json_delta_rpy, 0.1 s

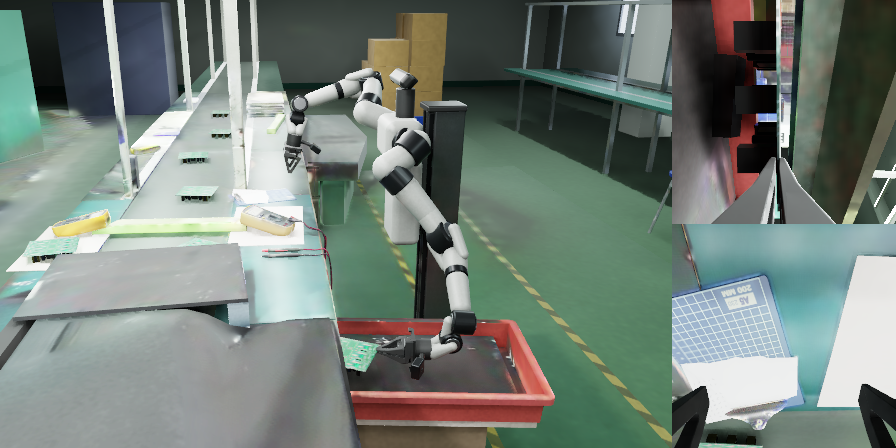R 357 -394 140, 18 1 -98, -3 100 0, 89. L 130 500 -141, 100 -10 -2, 2 1 100, 2. Camera 367 1867 725, -8 -94 -34, -100 8 0

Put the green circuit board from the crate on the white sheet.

{"left": {"position": {"x": -6.0, "y": 0.7, "z": 1.0}, "rotation": {"roll": -0.1, "pitch": -0.2, "yaw": 0.4}, "grip": 0.00}}
